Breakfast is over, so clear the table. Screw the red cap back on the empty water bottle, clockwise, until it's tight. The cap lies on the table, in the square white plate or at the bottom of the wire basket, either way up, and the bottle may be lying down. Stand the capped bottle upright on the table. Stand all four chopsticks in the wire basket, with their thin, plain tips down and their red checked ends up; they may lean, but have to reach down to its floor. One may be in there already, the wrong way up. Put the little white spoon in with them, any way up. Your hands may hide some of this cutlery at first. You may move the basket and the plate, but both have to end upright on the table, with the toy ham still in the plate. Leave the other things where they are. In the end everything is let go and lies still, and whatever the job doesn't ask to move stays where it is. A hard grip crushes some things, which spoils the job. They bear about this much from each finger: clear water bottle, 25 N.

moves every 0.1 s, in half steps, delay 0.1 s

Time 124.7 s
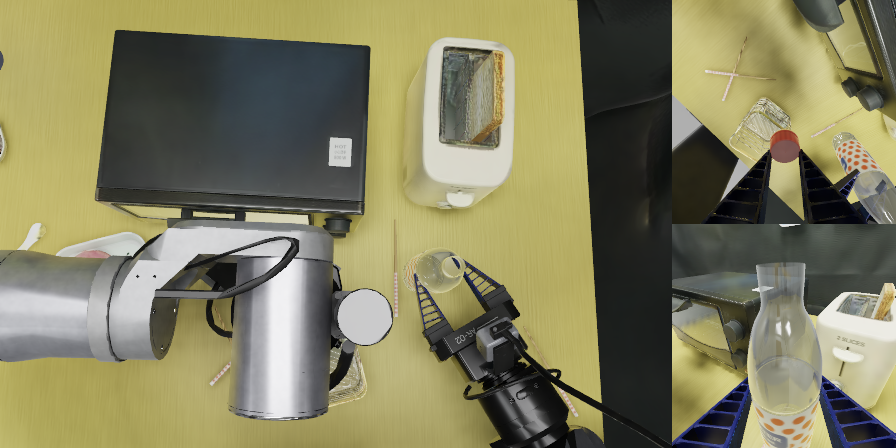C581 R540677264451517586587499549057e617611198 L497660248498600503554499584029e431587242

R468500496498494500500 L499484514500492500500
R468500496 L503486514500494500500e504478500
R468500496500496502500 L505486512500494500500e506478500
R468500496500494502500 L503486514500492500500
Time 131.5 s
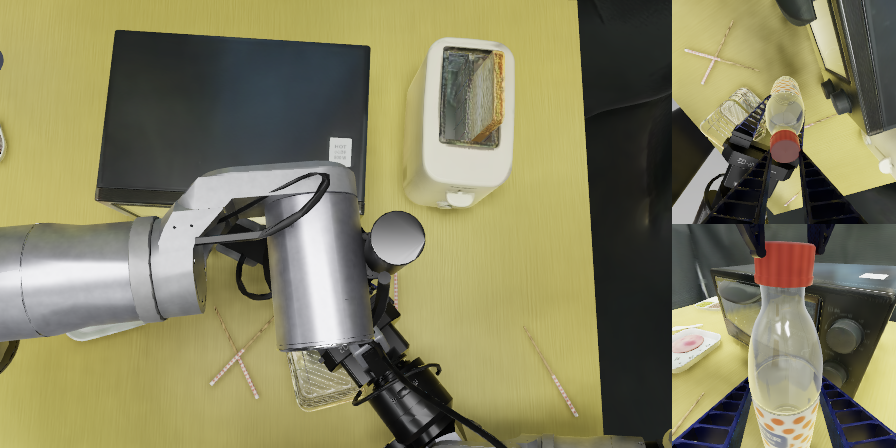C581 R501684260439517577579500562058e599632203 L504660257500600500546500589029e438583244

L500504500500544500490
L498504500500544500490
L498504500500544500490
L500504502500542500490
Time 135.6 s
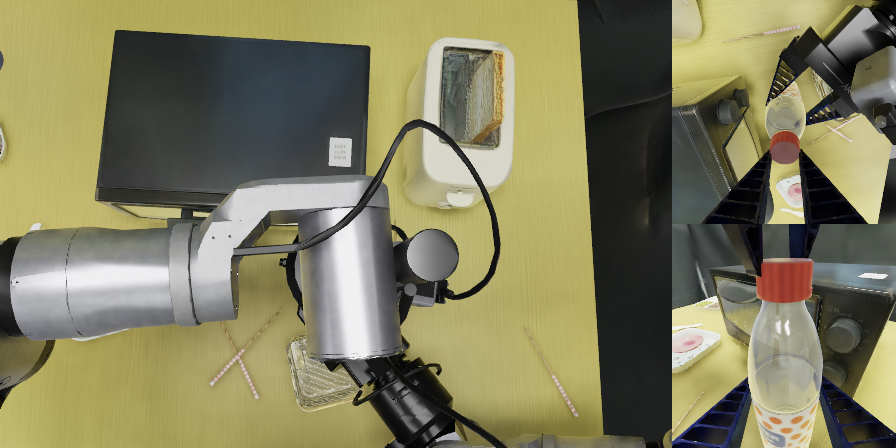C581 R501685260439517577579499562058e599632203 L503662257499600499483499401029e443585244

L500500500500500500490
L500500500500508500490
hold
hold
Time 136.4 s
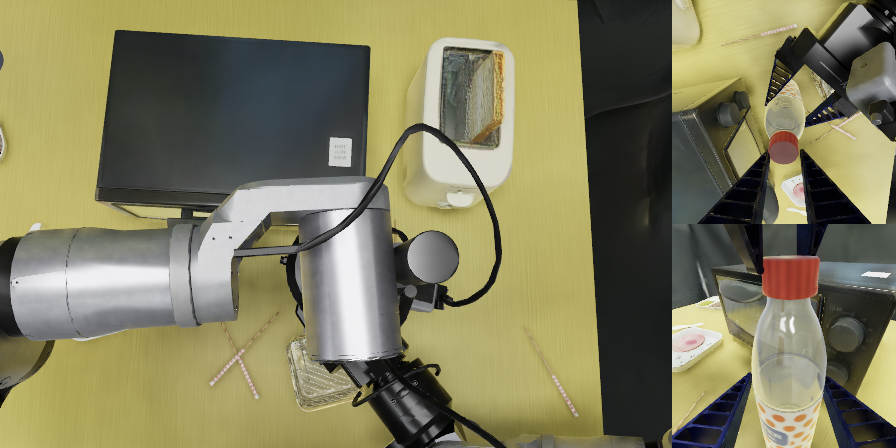C581 R500685260439518577578500562071e599632203 L503662257499600499481499402037e443585244

R504498506
R504498506
R504498504
R502498502
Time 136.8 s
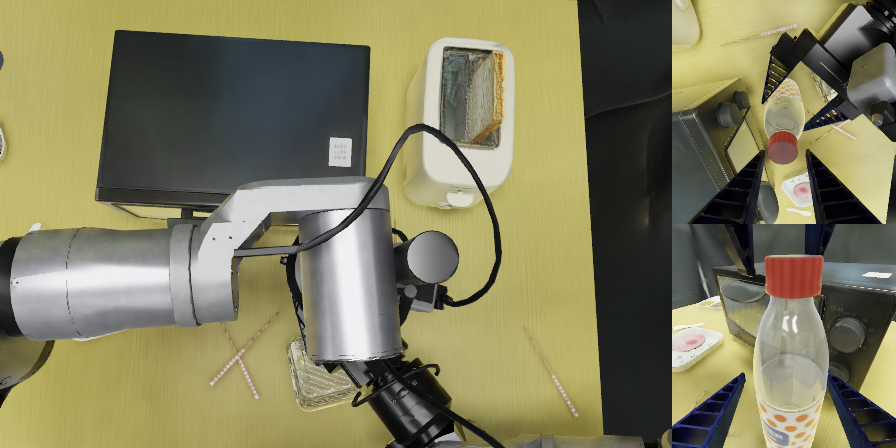C581 R500685260439517577578500562079e599632203 L503662257499600499481499402043e443585244

R506492494 L496488500
R513486487 L492478501
R515488481 L492470503500498498500
R513488479 L492470501
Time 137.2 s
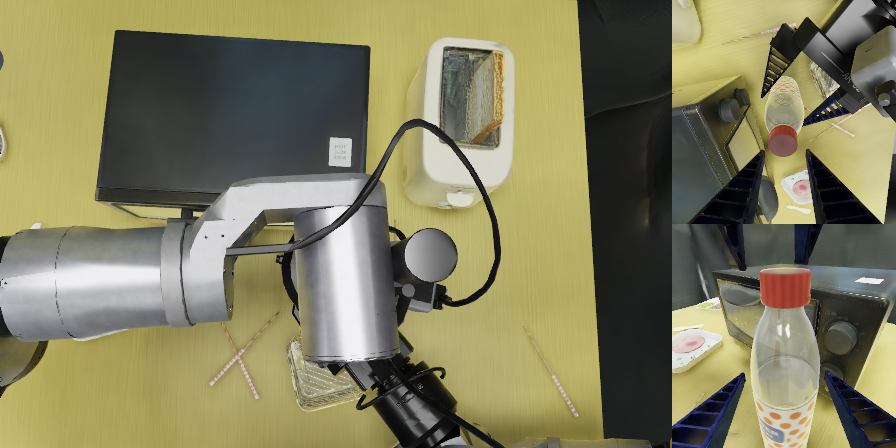C581 R502683259439517577578499562079e600631202 L502660257500600499481499402043e442584244

R509492483 L492478501
R509492483 L484492501502496498500
R511490481 L476500502500492498500e472488496
R511488479 L472504502500492498500e468490496
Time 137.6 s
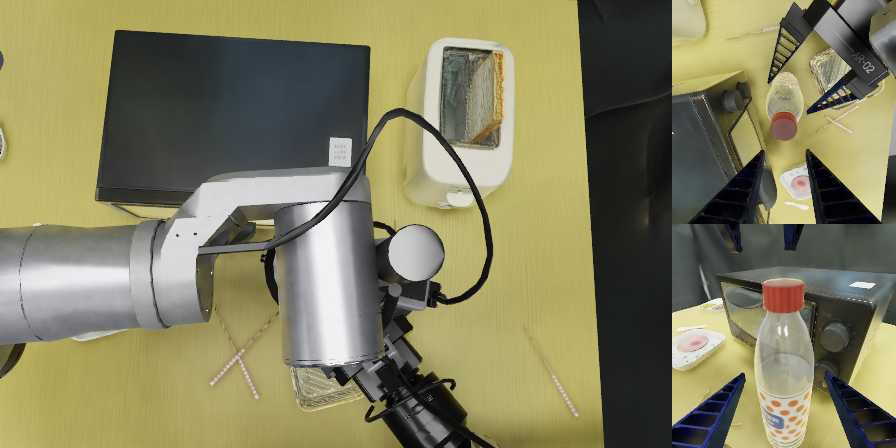C581 R505680256439517577578499562079e603629200 L499656257501600499483500401043e439582243

R511488479 L470504502502494498500
R511490483 L474506500500494498500
R515496485496500500500 L474506500500494498500
R519502483494502498500 L474506502500492498500
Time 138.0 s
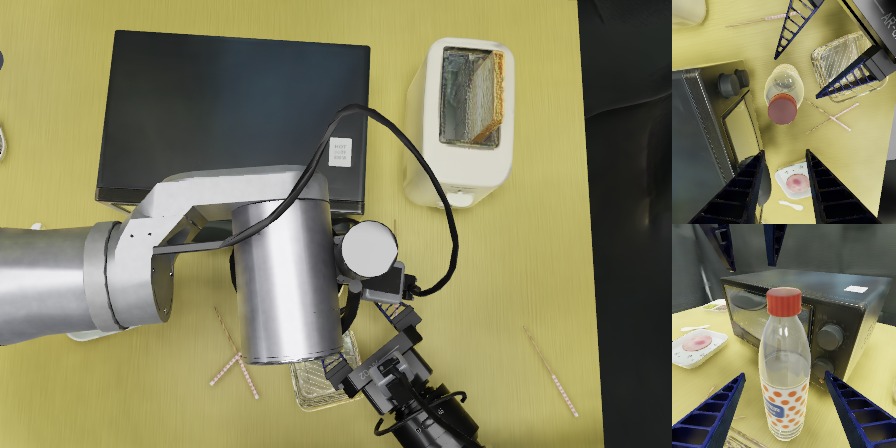C581 R507678253439517577578499562079e606627199 L494657257502600500487500401043e432581242

R519504483492502495500 L472508502500492496500
R519504483494500498500 L472508502500492496500
R517502487496500498500 L476506500500494498500
R517506485492500495500 L478506503500494498500
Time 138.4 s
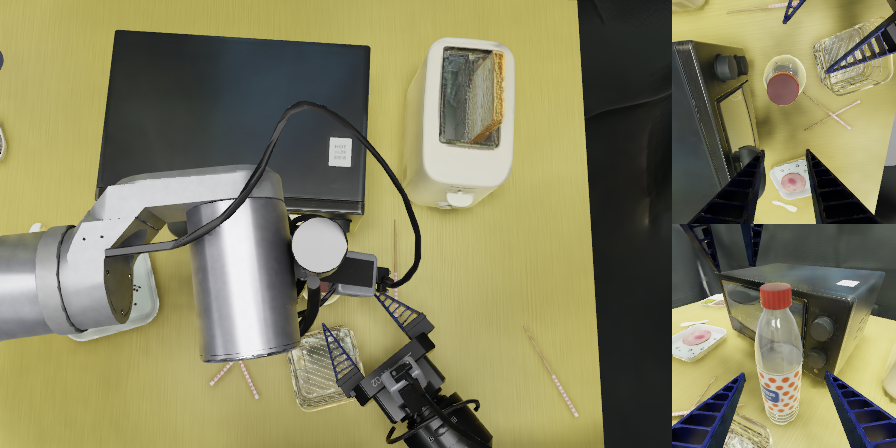C581 R511678250440521577579500561079e609624197 L488658258504600500492501400043e426582241

R519508485492500495500 L474506502500492496500
R521508487492500495500 L470506502500490496500
R521510487492502495500 L472506502500492498500
R517508487492502495500e513490485 L476506502500494498500
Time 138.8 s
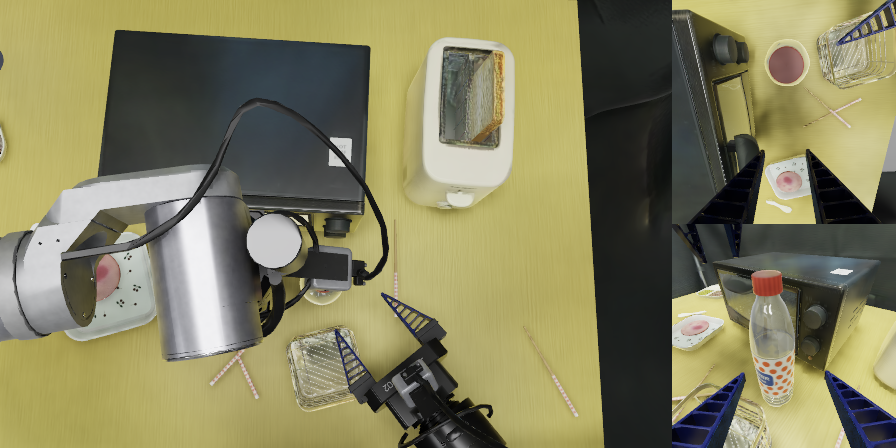C581 R515680248441527576579500561079e612621196 L482660258506600501498501400043e420582238

R519508487492500495500 L476506500500492496500
R521506489492500497500 L474508500500492496500
R521508489492502495500 L472508502500492498500
R519508487492502495500 L472508502500492498500
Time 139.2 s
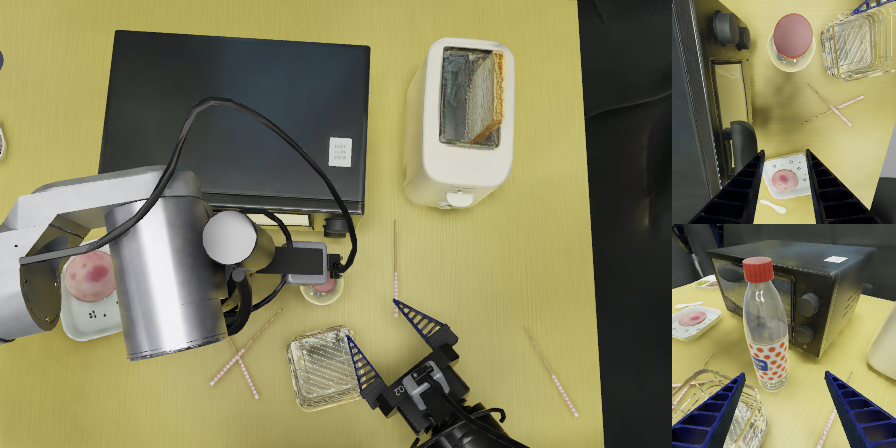C581 R520681246443533575580500560079e614618194 L477661258508600501503501400043e414582236

R519508487492500497500 L476506502500492498500
R519510487492500495500 L476508502500492498500
R521510489492502495500 L476508502500492496500
R521508489492502495500 L472508502500490496500
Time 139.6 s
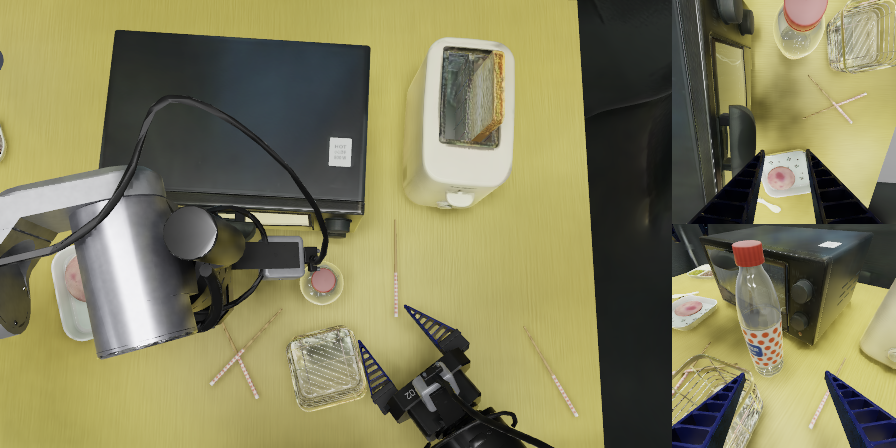C581 R524683244445538574580501559079e616614194 L472662259510599502508501400043e409582233

R521508489492500495500 L472508502500490498500
R517506489494500496500 L476506502500492498500e477512484
R517508489494500496500 L476508502500492498500e477512482
R519510489492500495500 L474508500500492498500
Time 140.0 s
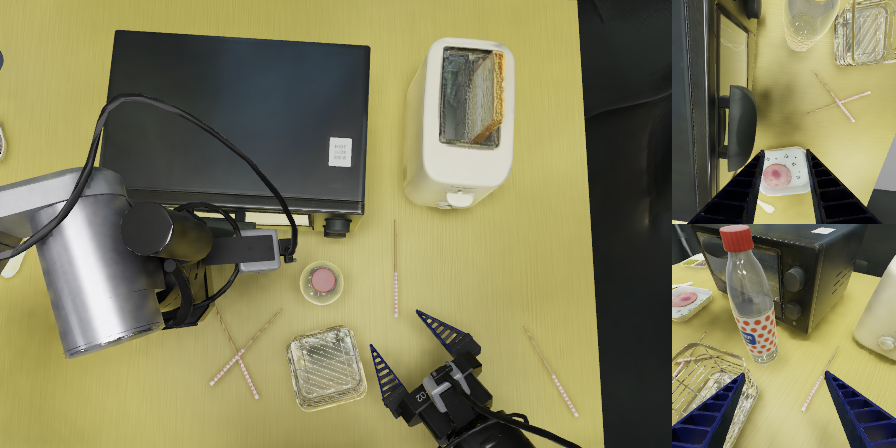C581 R528684242447544573581501559079e618611193 L467664259512599503514501401043e404583229

R521510489492502495500 L472508502500492496500
R521508489492502495500 L472508502500492496500
R519508489492500497500 L476508502500492498500
R519506489494500498500 L478508501500492498500
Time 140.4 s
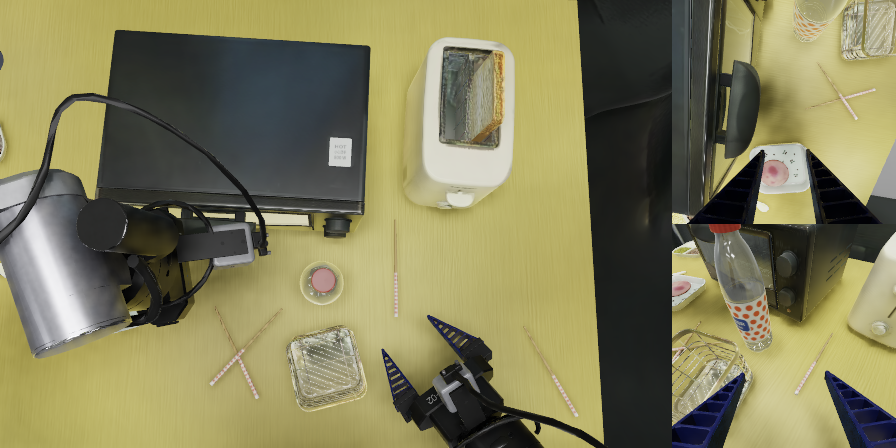C581 R533686241449549571582501558079e620608193 L461666260514599504520501402043e399584225

R521508489494500496500 L474510502500490498500
R521510487492500495500 L470510502500490498500
R521510489492502495500 L472510504498492498500
R517508489494502496500 L476508502498492498500
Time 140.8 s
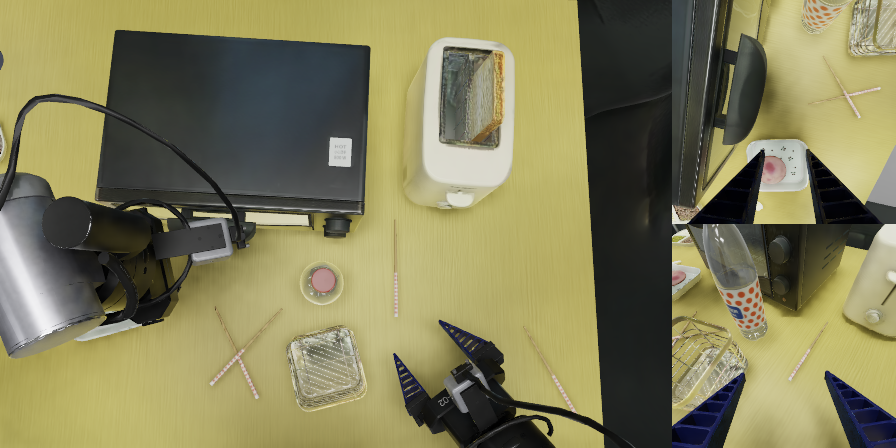C581 R537688239451554569582502557079e621604192 L456667260515599504526500403043e396583222

R517506489494500496500 L476508504500490498500
R521508489494500498500 L474510504500490498500
R521508489494500498500e507484486 L472510504500490498500
R523510489492500495500 L470510504498490498500
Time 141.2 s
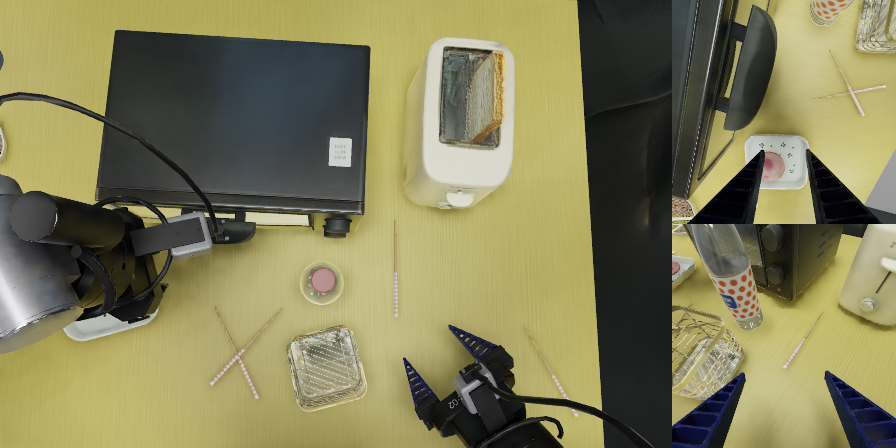C581 R541689237453558567582502557079e622601191 L451669261516599505531500405043e393583219

R521508491494502496500 L474510502498492498500
R518506493496502496500 L474510504500492498500
R521508489494500496500 L472512502500490498500
R521510487492500497500 L470512502498490500500
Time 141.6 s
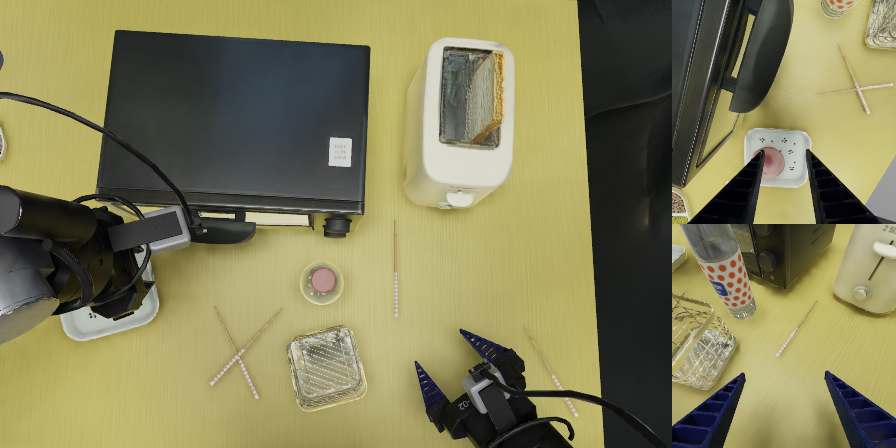C581 R545691235455562565583501556079e623598190 L446671262518598506536499407043e391583216

R521508489494502498500 L472512502498490500500
R521508489494502496500 L476510504498490498500
R521510489494500496500 L474512502498490498500
R519508489494500498500 L472512504500490500500
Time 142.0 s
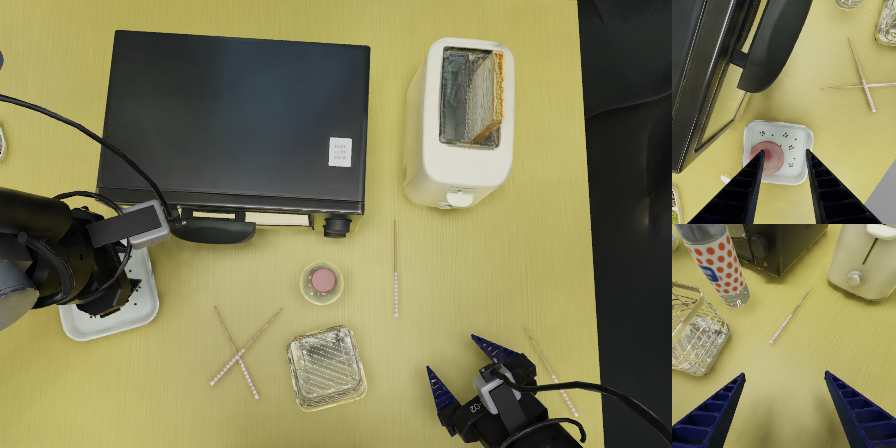C581 R550693234457565563583502555079e624595189 L441673262518598506542497409043e389583213

R523510489494500498500 L470514504498490500500
R525510490494500496500 L470514504498490498500e491510487
R523508491494500496500 L472512504498492498500
R521508491494502498500 L474510504500492500500
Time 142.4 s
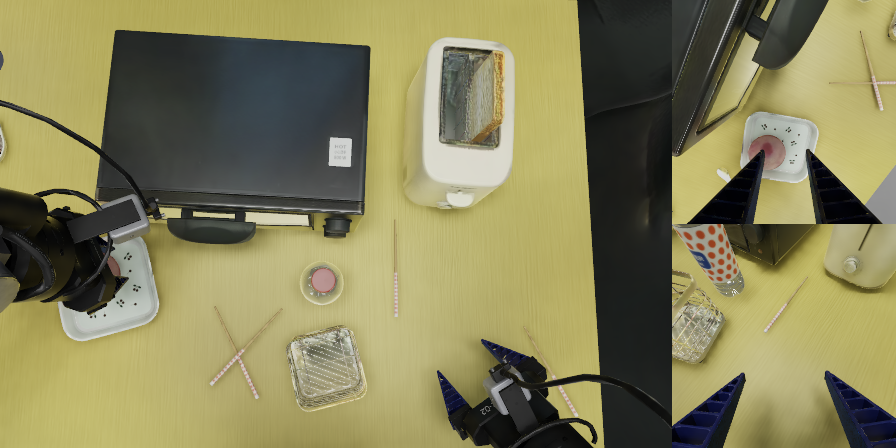C581 R554694232459569560583502555079e624592188 L435676263519598506547496412043e388584211

R521508489496502498500 L474510506500490500500
R523510488494500496500 L472512504498490500500
R525512486494500496500 L470514504498490500500
R523508491496500498500 L474512504500492500500
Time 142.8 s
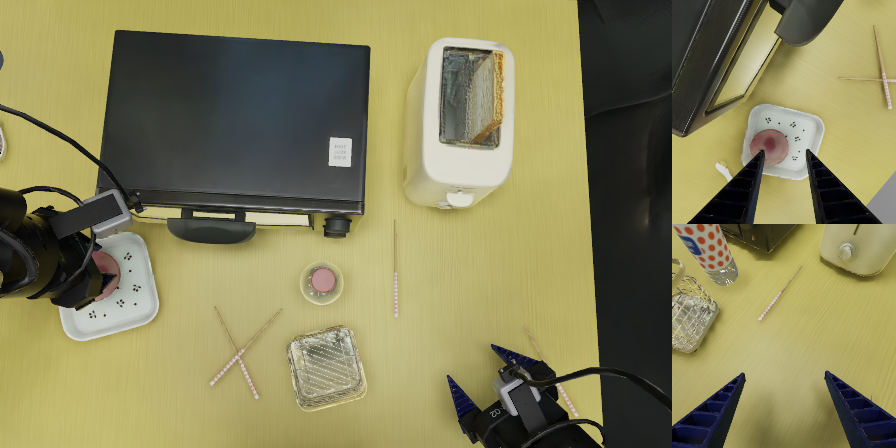C581 R558695230461571558584502554079e625589187 L431678264519598507552496415043e387584209

R521510489494500498500 L474514502498492500500
R523510489494502496500 L474514502498492500500
R525508490 L472516504498490500500
R525508490496500498500 L472514504498490500500
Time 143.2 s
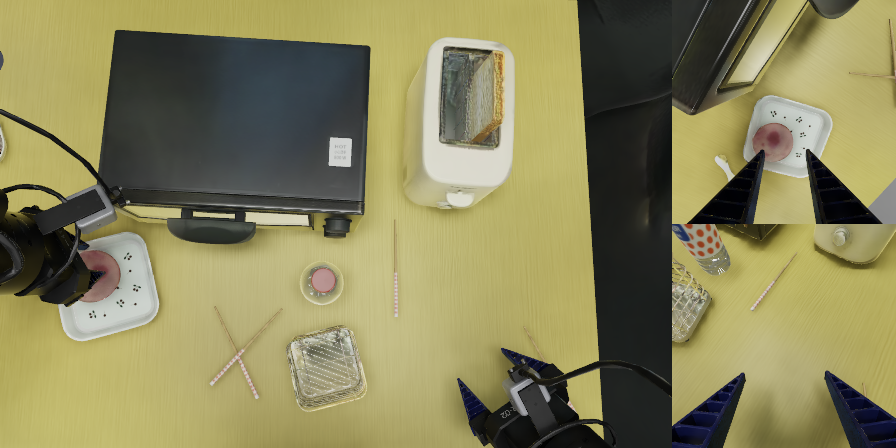C581 R562697229463574556584502554079e625587187 L426680264519598507557495418043e386585208

R523510488494500496500 L474512504498492500500
R521508489 L476514504500492500500
R521508489496500498500 L474516504500492502500
R527510488494500498500 L470516502498492502500
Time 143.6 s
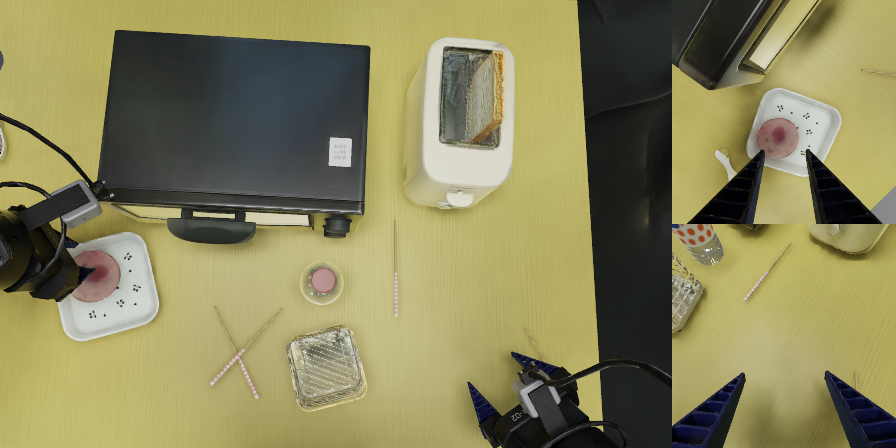C581 R566698227464576554584502554079e625585186 L421683265519598507561494421043e386586208

R525510490494502498500 L472514504498492502500
R523508491 L476514504498492500500
R521508489496500498500 L478514505498492500500
R525510488 L474516504498492502500
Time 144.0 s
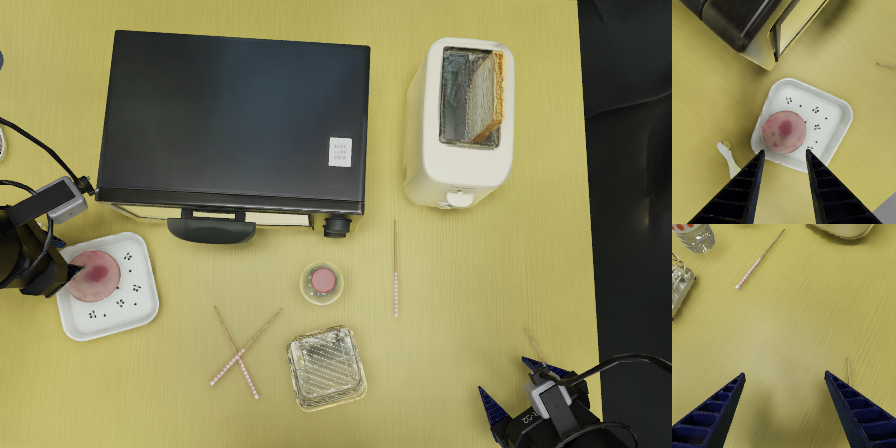C581 R571700225465578552585502553079e625583185 L416686266518598507565494424043e386587208

R525508490496500498500 L474516504498492502500
R527508490494502496500 L474518504498492500500
R523506491 L476516504500492500500
R521508491498500498500 L476516504500492502500
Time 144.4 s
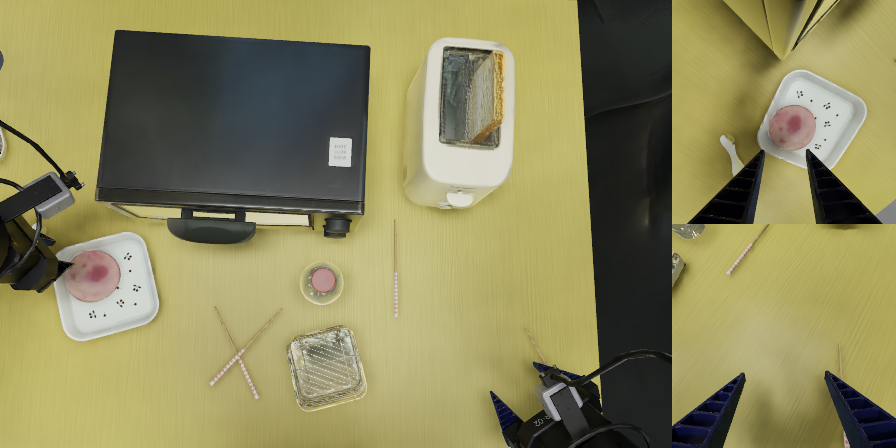C581 R575701223467580550585502552079e625582184 L411689267517598507569494428043e386589208

R523510488496500498500 L476516504498492502500
R525508490 L474518504498492502500
R525508490496500498500 L474516502498492502500
R523508489 L476516502498494502500
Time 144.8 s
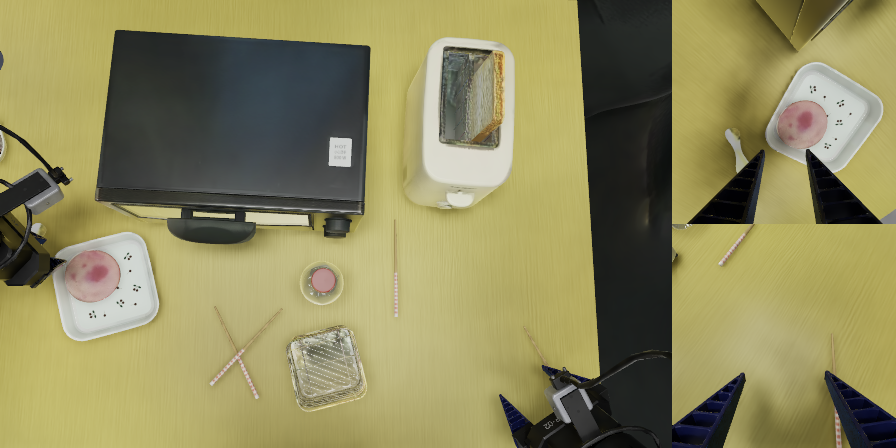C581 R580703221468581549585502552079e625581183 L406692268515599507572494431043e387591209

R523506491496500498500 L478516505500494502500e502520500
R525508490 L476518504498492502500
R525508490498500498500 L474518504498492502500
R525508488496500496500 L474516506500492502500
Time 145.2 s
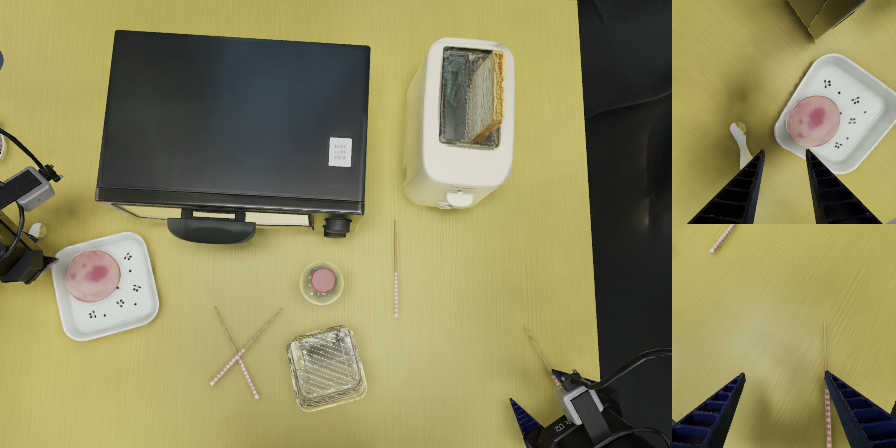C581 R584704220469582547585503552079e625580183 L402695269514599507575494434043e387594209

R523508491 L478514505500494502500
R523508491 L480516505498494502500
R523508489496502498500 L478518505498494504500
R525508488 L474518504498494504500
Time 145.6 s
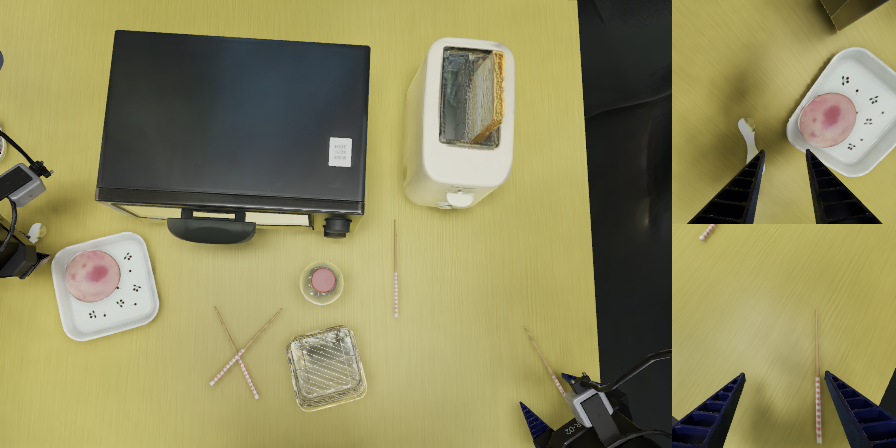C581 R588705218470584546585502552079e625579182 L397698270512599507578495437043e388596211

R525508490 L474516506500494504500
R525508490498500498500 L478514505500494502500
R523508489496500498500 L480516505500494502500
R521508491 L480518505498494502500
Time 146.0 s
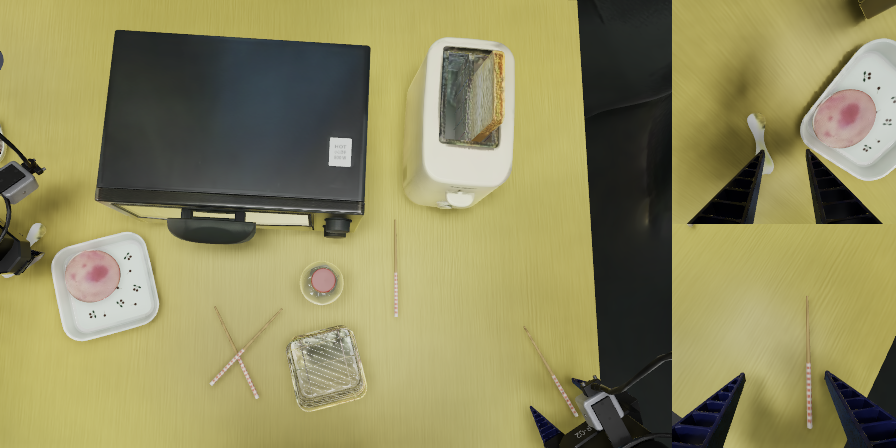C581 R593707216471585545586502551079e625579182 L393701272510599507580496440043e390599212

R521508491 L480518503498496504500
R519508491498500498500 L480514503500494504500
R516506493 L482512505
R515506491 L484512503500496502500
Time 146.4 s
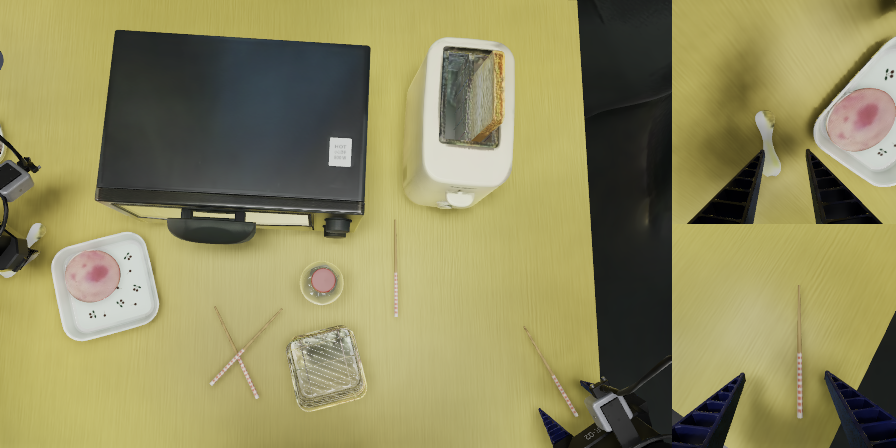C581 R596708215472585544586502551079e625579182 L389705272507600506582497442043e392602214

R513506491498500498500 L488510501
R511508493 L490508501
R507508492 L490510501500496502500
R509508493 L492510501
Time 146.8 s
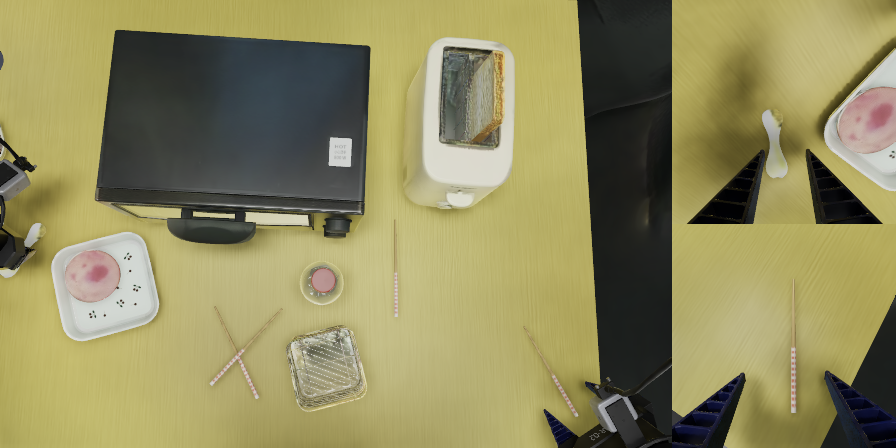C581 R599709215472586544586501551079e626580182 L387707273507600506583498444043e393603215

R509508493496500500500 L492510501
R508506495 L490508501
R506506496e501504490 L492508501500498502500
R506506496e501506490 L494508502
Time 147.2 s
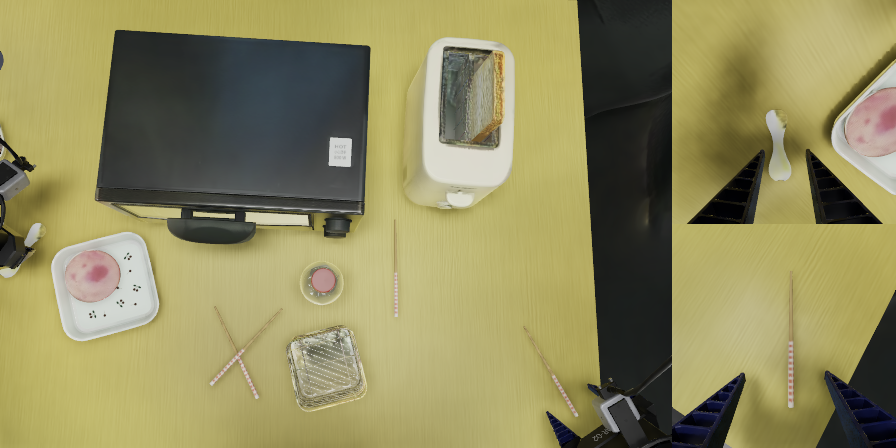C581 R600710214472586542586502551079e626580182 L386708273506600506583499444043e394605216

R506506494 L494508502498498500500
R506506496 L490506503500498500500
R506506496 L492504505500496502500
R506506496 L494506504
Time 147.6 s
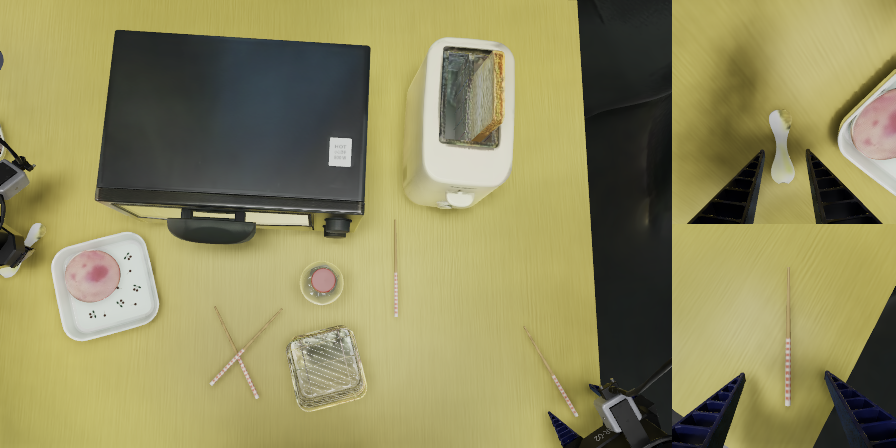C581 R601711214472586542586502551079e626581181 L385710274505600506584499445043e396606217

R506506494 L494508502
R506506494 L490506501
R506506494 L494504502
R504504494
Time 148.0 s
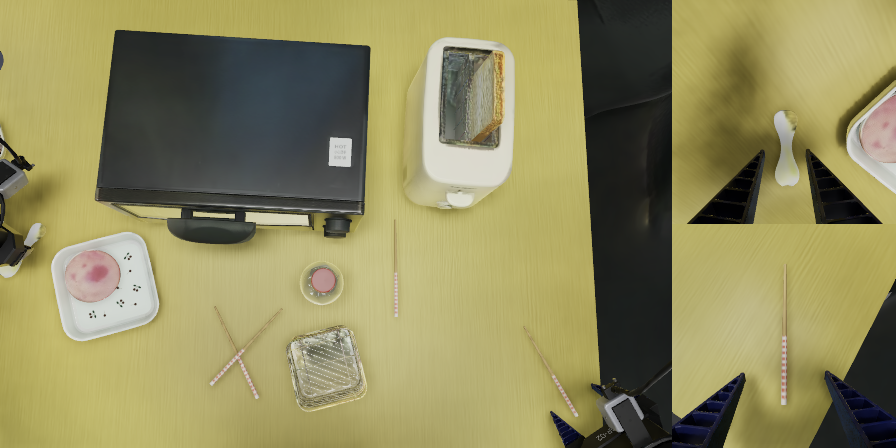C581 R602712213473586542586502551079e626582181 L383711274504600505584499446043e397608218

R502502496
R500502496
R500502496
R500502496
R500502496
hold
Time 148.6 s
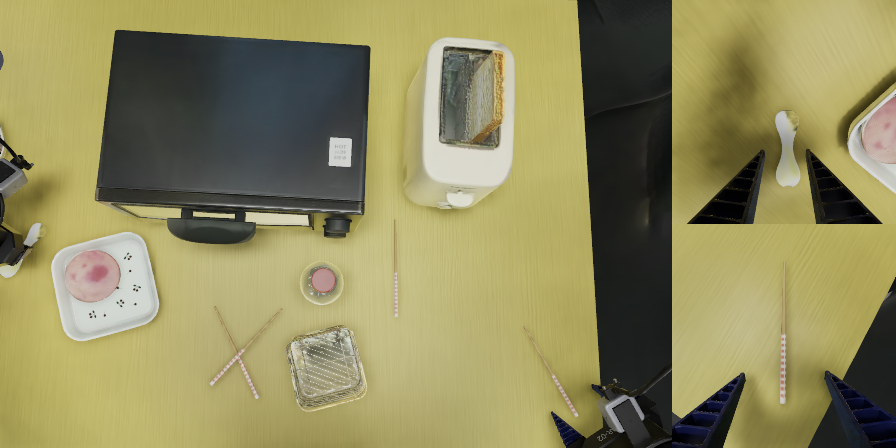C581 R603712213473586542586502551079e626582181 L383711274504600506584499446043e397608218

hold
hold
hold
R500502500498502498460 L500504500500496500491
R498506500498504498460 L500508500500494500491
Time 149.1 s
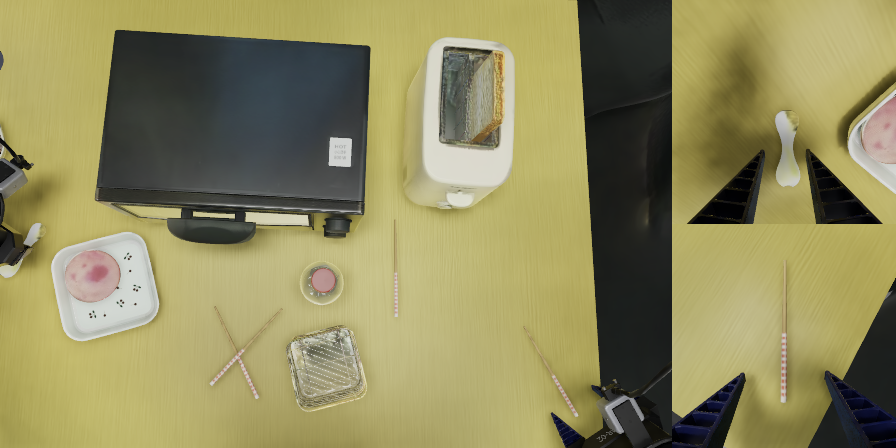C581 R603712213473587542586502551072e626582180 L383712274504600505584499446041e398608218

R492506503500506502460 L502510502500494502495
R496508504500506500476 L500510502500494502500
R500506504500504500488 L500508500
R498504504 L496506500
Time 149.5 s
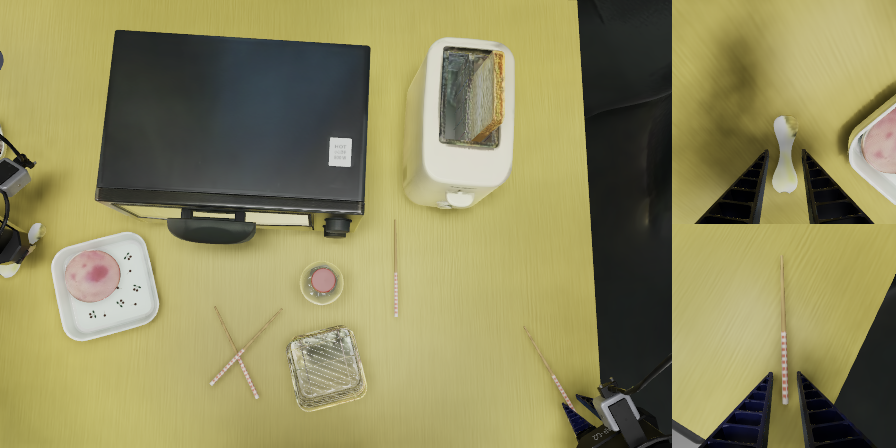C581 R602714213475587542588502548024e626583180 L384713274504600505586499449035e399610219

R500506506 L498508500
R497506508 L498510500
R500504506 L498508500
R500504506 L498506500
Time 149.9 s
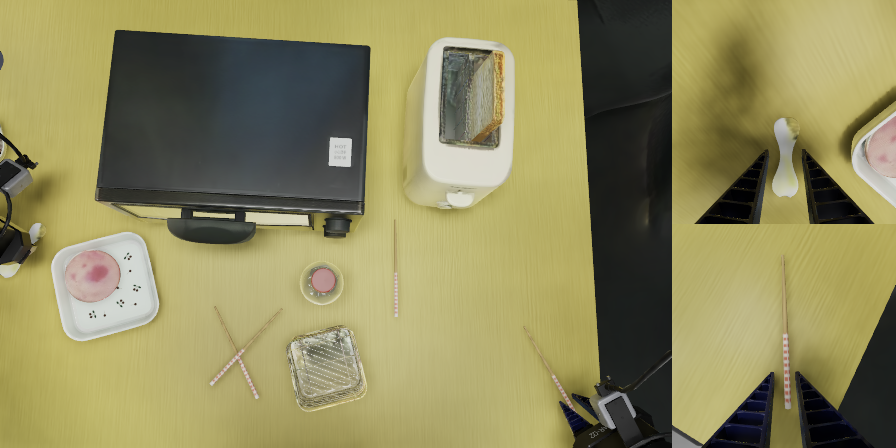C581 R602715213474587542588503547022e626585181 L384715274504600505586500450035e400611220

R502506504 L500508500
R502508504 L500508500
R502508504 L498508500
R500500500 L500500500
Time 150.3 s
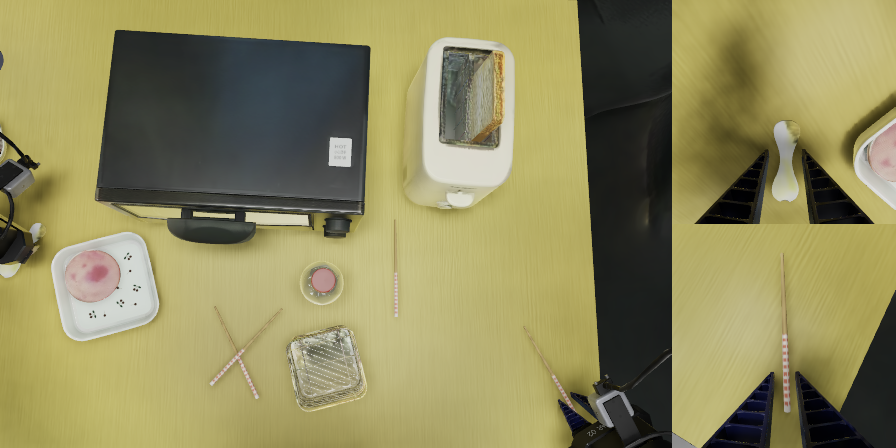C581 R602716213474587543588503548022e626586181 L384716275504600506586500450035e401612220

R500500500 L500500500
R500498500
R500496500
hold
